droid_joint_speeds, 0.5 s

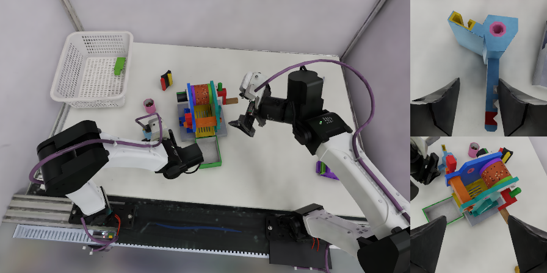R joints 24 65 57 -20 -38 -34, 273 -83 253, 37 85 -37, 92 -29 25, 85. L joints -59 97 43 -36 -60 -88, 238 160 32, 75 44 -50, 50 -86 -1, 49. Camera -122 -14 829, 46 2 -89, 7 -100 1

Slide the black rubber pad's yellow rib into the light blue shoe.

[0.00, 0.00, 0.00, 0.00, 0.00, 0.00, 0.00, -0.19, 0.05, 0.18, -0.47, 0.02, -0.40, 0.42]
